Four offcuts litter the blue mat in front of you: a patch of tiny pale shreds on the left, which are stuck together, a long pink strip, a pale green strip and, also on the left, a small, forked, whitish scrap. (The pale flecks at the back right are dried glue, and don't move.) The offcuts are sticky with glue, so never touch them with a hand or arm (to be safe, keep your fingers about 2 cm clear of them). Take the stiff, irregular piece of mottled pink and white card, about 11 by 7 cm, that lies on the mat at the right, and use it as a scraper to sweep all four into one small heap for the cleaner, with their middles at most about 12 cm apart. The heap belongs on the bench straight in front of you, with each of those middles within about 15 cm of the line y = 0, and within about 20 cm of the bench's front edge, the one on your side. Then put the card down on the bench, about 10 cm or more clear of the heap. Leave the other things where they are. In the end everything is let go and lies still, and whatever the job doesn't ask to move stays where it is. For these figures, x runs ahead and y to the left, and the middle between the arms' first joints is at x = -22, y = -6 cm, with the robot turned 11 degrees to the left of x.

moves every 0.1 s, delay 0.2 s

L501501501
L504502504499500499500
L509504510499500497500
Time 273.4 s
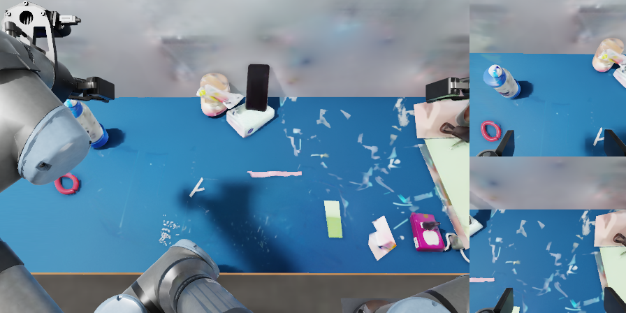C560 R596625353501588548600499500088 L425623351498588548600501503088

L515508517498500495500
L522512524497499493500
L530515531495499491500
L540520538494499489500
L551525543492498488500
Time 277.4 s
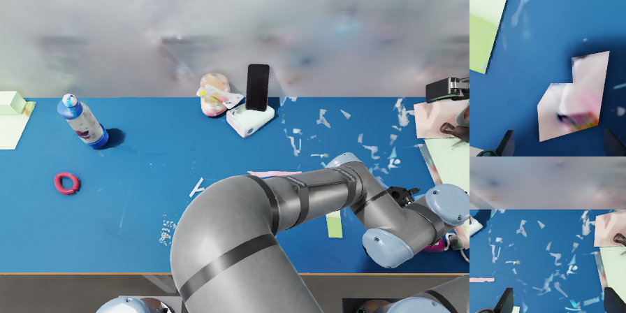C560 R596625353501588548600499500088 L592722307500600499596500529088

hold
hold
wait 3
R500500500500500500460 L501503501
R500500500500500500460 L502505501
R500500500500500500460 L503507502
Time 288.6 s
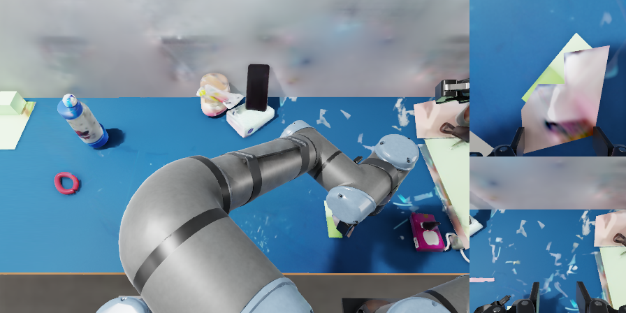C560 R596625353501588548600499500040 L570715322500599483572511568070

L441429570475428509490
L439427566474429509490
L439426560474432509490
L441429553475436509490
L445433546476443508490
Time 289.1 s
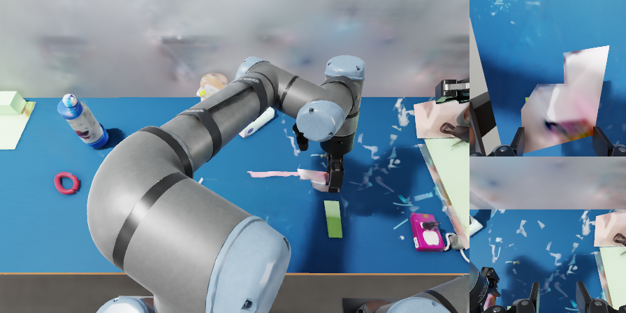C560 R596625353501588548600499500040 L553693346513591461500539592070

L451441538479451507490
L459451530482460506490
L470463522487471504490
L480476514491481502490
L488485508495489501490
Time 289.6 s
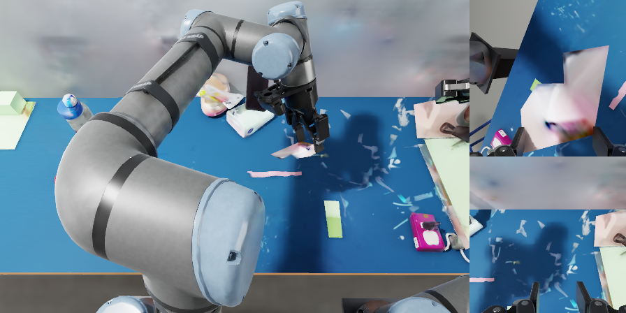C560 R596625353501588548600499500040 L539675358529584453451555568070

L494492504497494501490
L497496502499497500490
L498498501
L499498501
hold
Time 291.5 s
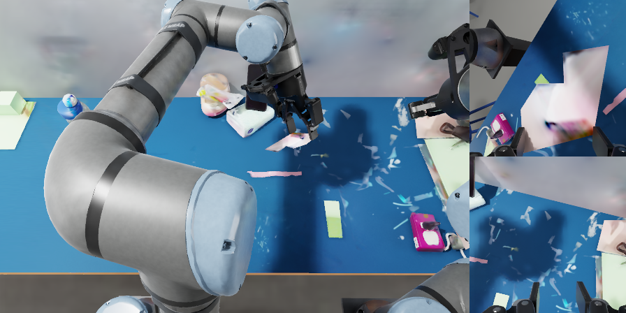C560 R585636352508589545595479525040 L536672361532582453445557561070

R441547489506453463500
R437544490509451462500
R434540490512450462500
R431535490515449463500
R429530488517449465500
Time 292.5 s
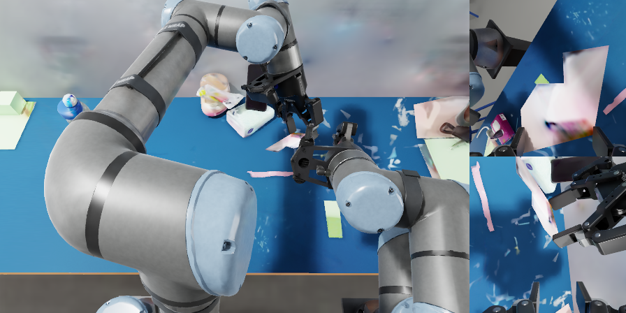C560 R548658346512568572508427568040 L536672361532582453445557561070

R452507483515472486500
R465505487511480490500
R477503491507487494500
R487502495504492496500
R494501497502496498500
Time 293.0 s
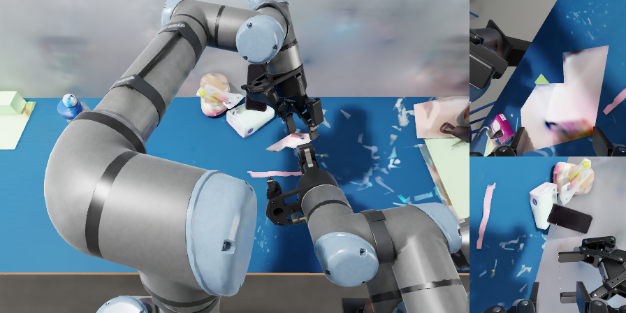C560 R532661342497554584473419551040 L536672361532582453445557561070

R497501499
hold
hold
hold
hold
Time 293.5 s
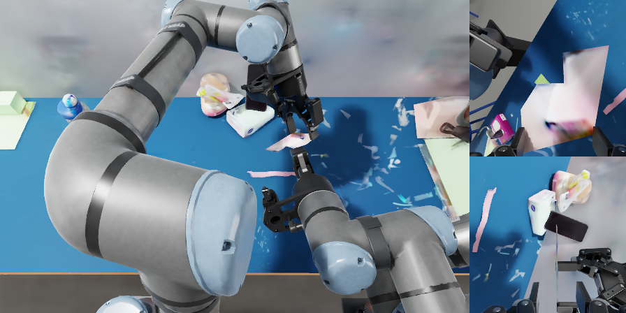C560 R529661341494552585468418548040 L536672361532582453445557561070

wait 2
R500503505
R499506509
R499508513
R499509515
R499509516
R499509515
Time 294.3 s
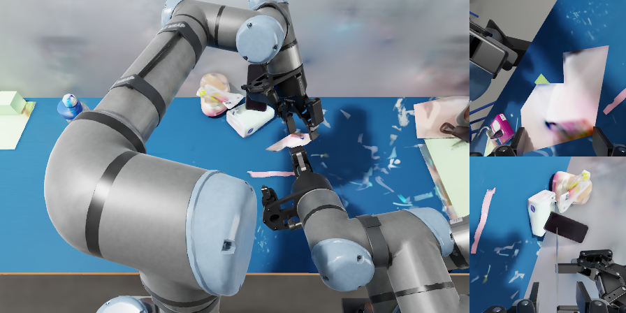C560 R529662343494552585468418548040 L536672361532582453445557561070

R499508513
R500507512
R500506511
R500506510
R500506510
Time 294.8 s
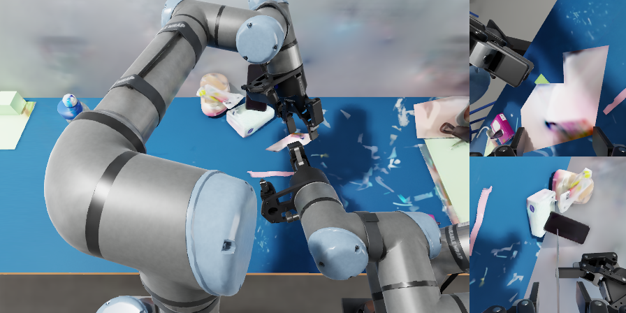C560 R528665347494552585468418548040 L536672361532582453445557561070

R500506509
R500505508
R500505507
R500504506
R500504505
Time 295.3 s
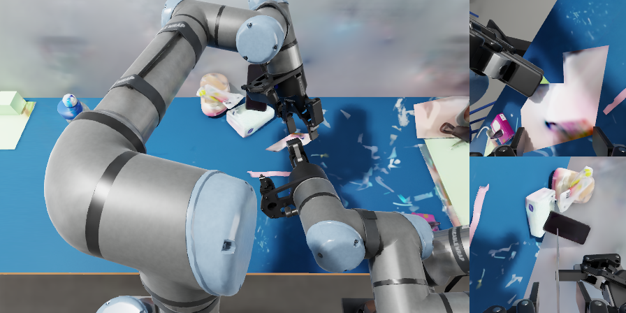C560 R528666350494552585468418548040 L536672361532582453445557561070

R499504505
R500504504
R500503504
R500503504
R500503504
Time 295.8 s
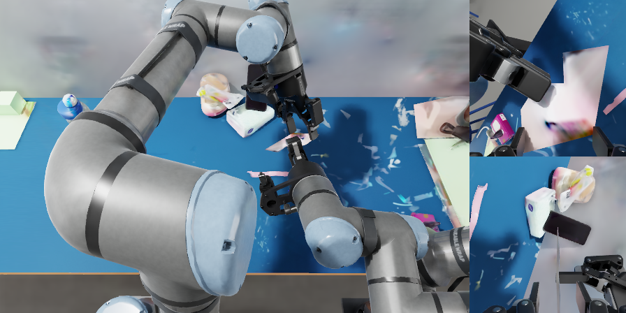C560 R528667351494552585468418548040 L536672361532582453445557561070

R500503504
R500503504
R500503504
R500503503
R500503503
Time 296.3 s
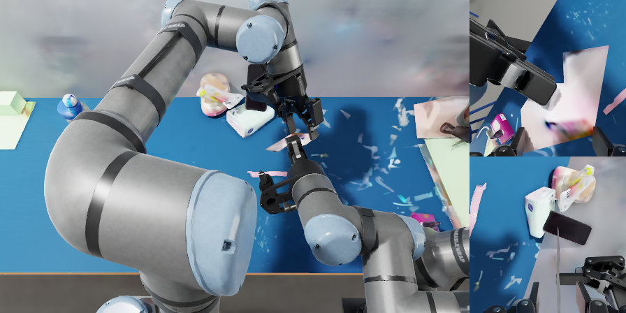C560 R528668353494552585468418548040 L536672361532582453445557561070

R500503503
R500503503
R500502502
R500502502
hold
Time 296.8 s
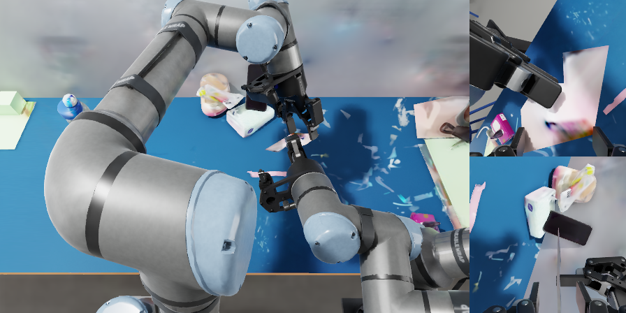C560 R528669354494552585468418548040 L536672361532582453445557561070

hold
hold
hold
hold
hold
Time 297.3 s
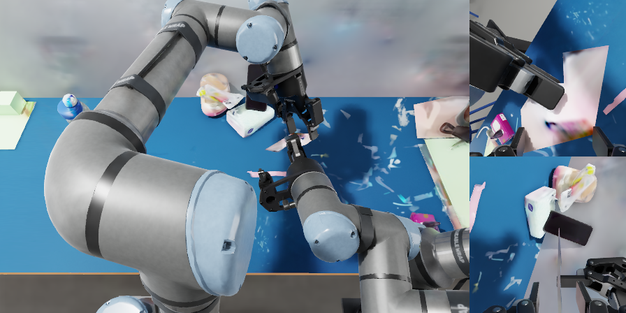C560 R528669354494552585468418548040 L536672361532582453445557561070

R500499499500500500494
R500498498500500500494
R500497498500500500494
R500496497
R500495498
R500495499501500501467
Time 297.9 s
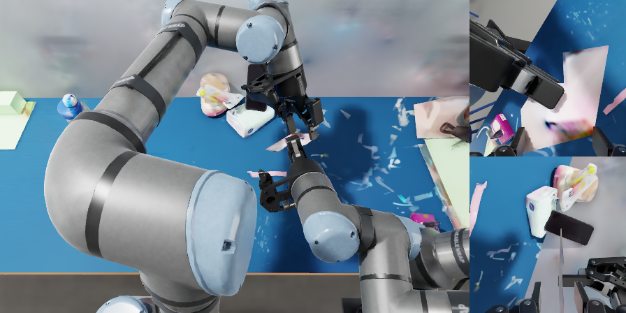C560 R528669354494552585468418548035 L536672361532582453445557561070

R499496499501500501467
R499497500501500501467
R499498500
R499498500500500500478
R500499500500500500493
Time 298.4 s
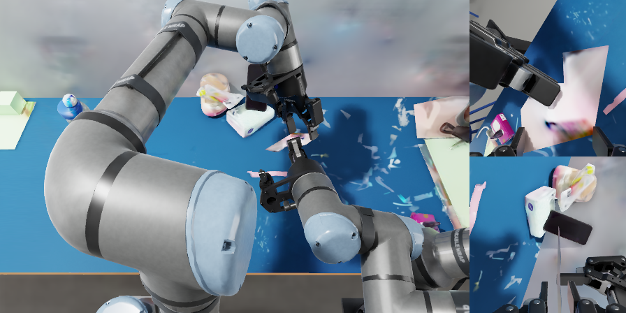C560 R528668353494552585468418548015 L536672361532582453445557561070

hold
hold
hold
hold
hold
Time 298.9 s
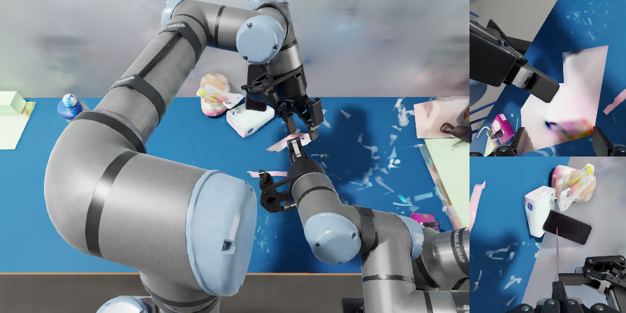C560 R528668353494552585468418548002 L536672360532582452445557560070

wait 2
L499501500500500500519
L499501500500500500519
L499501500500500500519
L499500501500500500519
L500500501500500500514
hold
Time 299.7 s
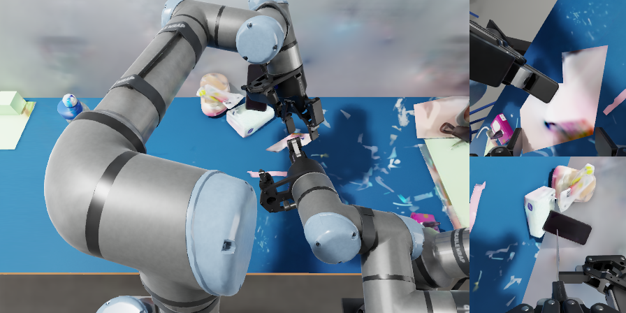C560 R528668353494552585468418548002 L536672360532582452445557561081

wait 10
L492490500501500501500
L472464501505500503500
L442426499511499506500
L410386490517498510500
L420400489515498509500
L403381472518497512500
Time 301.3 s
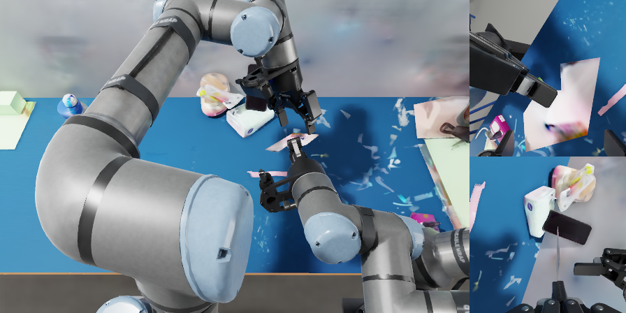C560 R528668353494552585468418548002 L530665361531584455443554562088

L427411474513498509500
L414397456515497512500
L436423463512498509500
L427413447513497511500
L430416439513496512500
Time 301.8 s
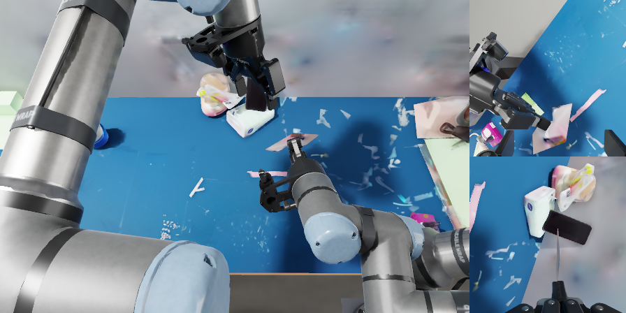C560 R528668353494552585468418548002 L504633356522593471437537568088

L445434449510497510500
L456447454508497508500
L472467469505498505500
L483480481503499503500
L491489489
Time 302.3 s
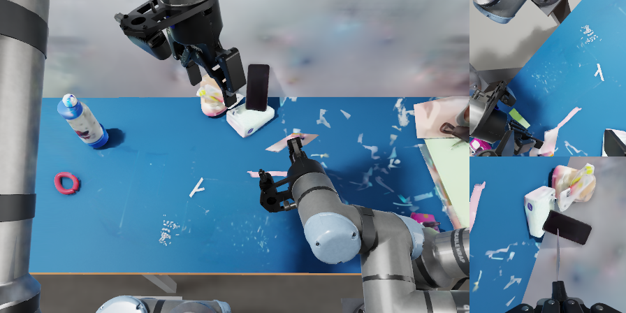C560 R528668353494552585468418548002 L485610341513598483432521570088

L496494494
L498497497
L499498498
hold
hold
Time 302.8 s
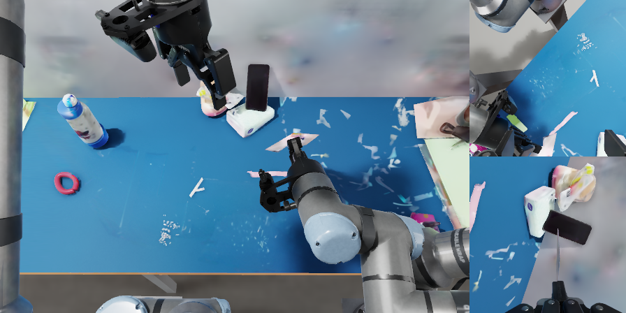C560 R528668353494552585468418548002 L482608338512598484431519570088

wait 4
R499501501499501500499
R497505503497503498499
R494513506493506496499
R490522511489511495499
R488534516485515493499
R486548521482520491499
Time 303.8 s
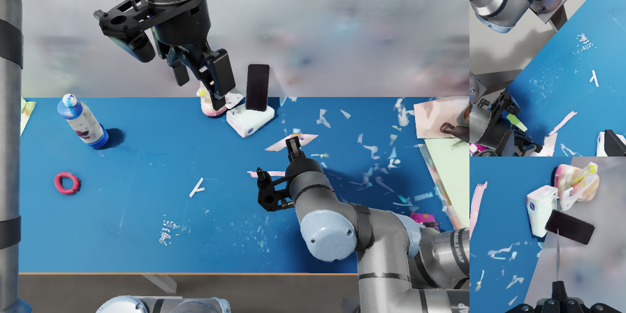C560 R528670354497555583468420551002 L482607338512598485431519570088

R486562526479523491499
R488574529477526491499
R492584531476528491499
R497589531477528492499
R501587529479527493499
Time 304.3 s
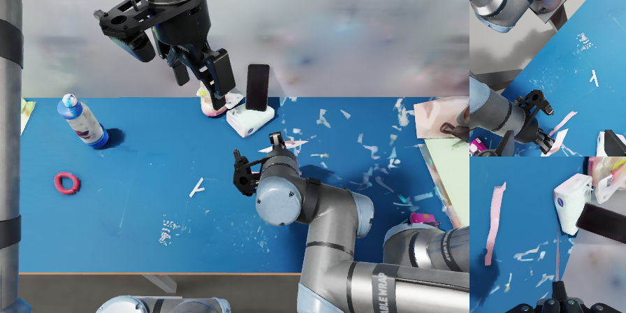C560 R524684360517569571474434570002 L482608338512598485431519570088

R504578525482523494499
R505561519487518496499
R504541512491512498499
R503524507495507499499
R501513504497504499499
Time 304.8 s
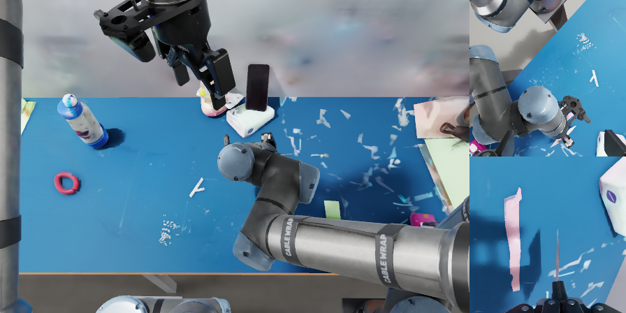C560 R524708368537579548491452587002 L482608338512598485431519570088

R500506502
R500503501
hold
hold
hold
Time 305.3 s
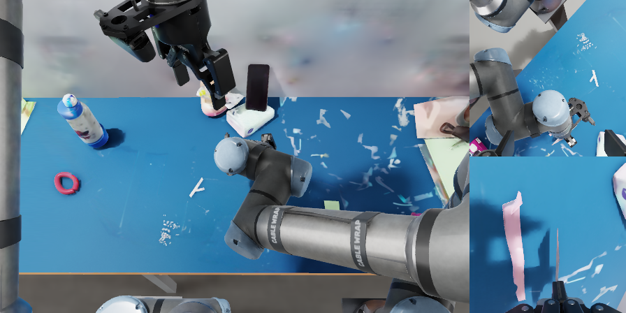C560 R525712369540581543495455589002 L482608338512598485431519570088

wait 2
R500503499
R501506498
R501508497
R501510496
R501510496
R501508496
R501507495
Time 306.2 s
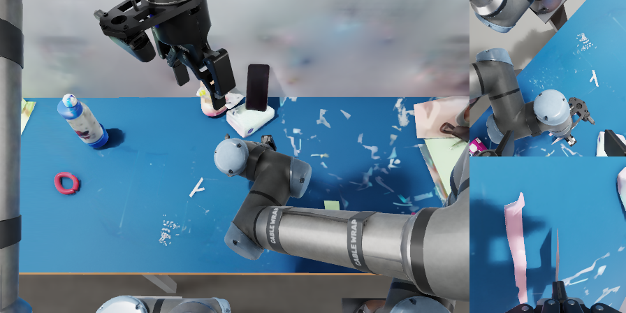C560 R525714369540581543495455589002 L482608338512598485431519570088

R501506494
R501505494
R500504494
R500503494
R500503494
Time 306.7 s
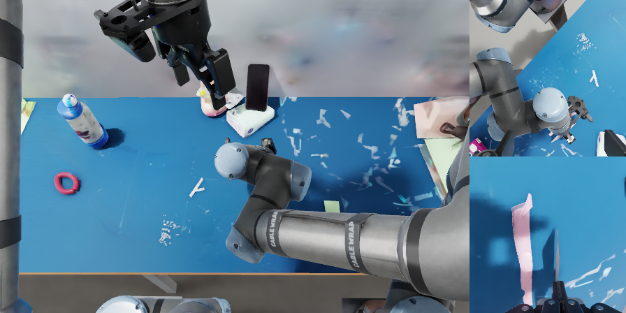C560 R525716368540581543495455589002 L482608338512598485431519570088

R500503494
R501502495
R500502495
R500502495
R500501495
